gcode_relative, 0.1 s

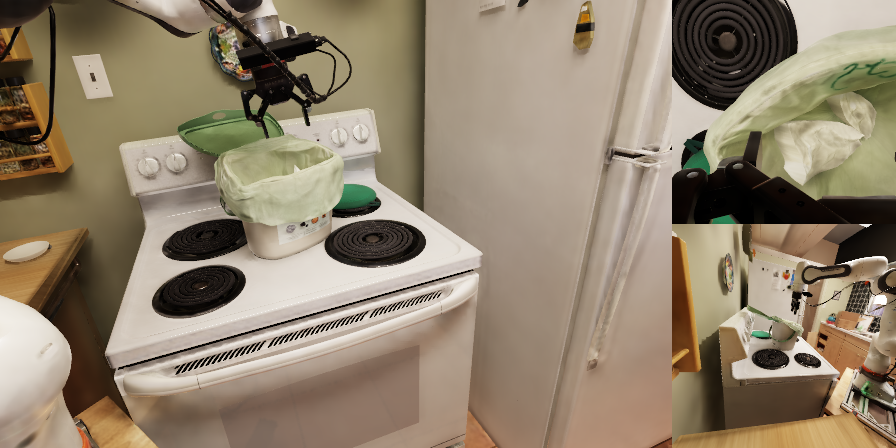R 598 135 285, 9 -11 -99, -80 59 -14, 88. Camera 17 -455 438, 70 58 -42, 60 -79 -9

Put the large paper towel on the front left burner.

G91 G1 X2.0 Y2.2 Z0.6 A0.1 B0.2 C0.3 S88.2
